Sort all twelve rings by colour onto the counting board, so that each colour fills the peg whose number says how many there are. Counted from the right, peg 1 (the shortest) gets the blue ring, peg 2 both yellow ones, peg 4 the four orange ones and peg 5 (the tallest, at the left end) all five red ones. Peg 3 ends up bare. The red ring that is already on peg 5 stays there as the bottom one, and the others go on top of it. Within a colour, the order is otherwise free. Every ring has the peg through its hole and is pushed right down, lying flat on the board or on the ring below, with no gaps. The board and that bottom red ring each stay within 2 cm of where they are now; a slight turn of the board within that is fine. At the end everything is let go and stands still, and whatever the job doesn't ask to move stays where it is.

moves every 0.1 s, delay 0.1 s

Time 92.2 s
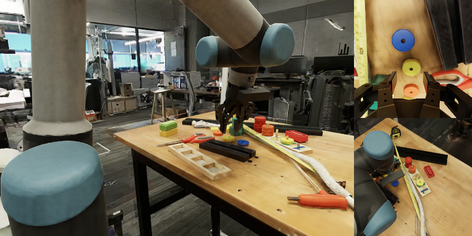C513 R541555421491596525406500467045

R502501501498502499500
R502501501
R502500501
hold
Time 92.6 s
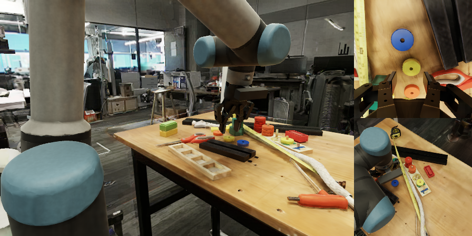C513 R542555421492597523405500468045

hold
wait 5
R498508500
R496515500
R496519500
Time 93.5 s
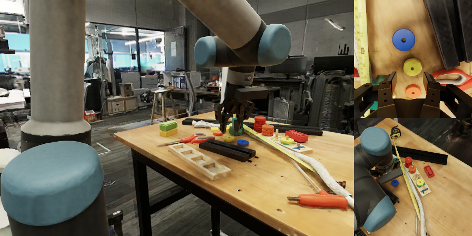C513 R542556422493597523405500469045

R496522500
R496517500
R497512499
R497508499
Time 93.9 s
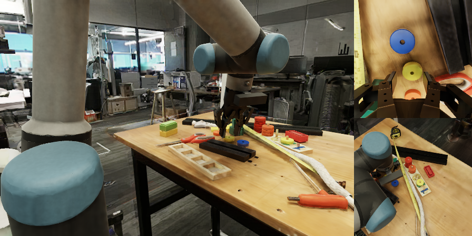C513 R542560422493597524405501468045

R497505499
R497504499
R497503499
R498503499
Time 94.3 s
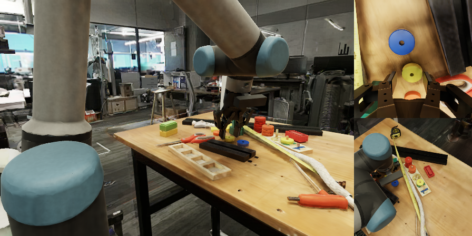C513 R541561422493597524405501469045

R498502499
hold
hold
hold
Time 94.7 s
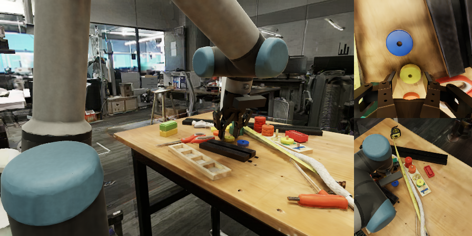C513 R541561422492597523405500469045

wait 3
R501498500
R501498500500500500477
R501498500500500500477
R501498500500500500477
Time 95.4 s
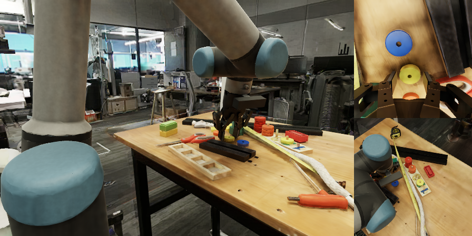C513 R541561421492597523405500469045

R501497500
R501490500500500499486
R501483500500500499488
R501468500500500499488
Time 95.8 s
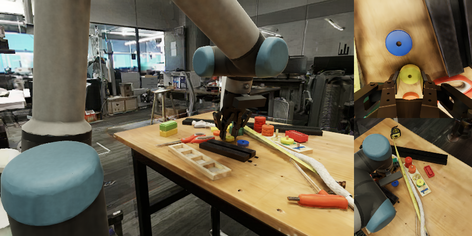C513 R541560421492597523405500469033

R501455500500500500488
R510458496
R520464491
R540476482
